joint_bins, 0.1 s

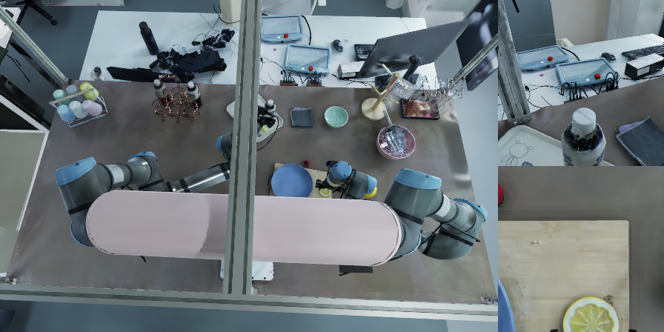R joints 32 -96 116 -71 111 76, 320 -405 54, 0 0 -100, -17 -99 0, 67. L joints -33 -147 -68 -135 -72 -45, 677 -70 214, 75 -32 -57, -39 -92 0, 87. Camera -142 -28 1608, 35 2 -94, 3 -100 -1

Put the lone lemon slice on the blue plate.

127 129 126 130 127 129 196 128 128 128 128 128 128 255
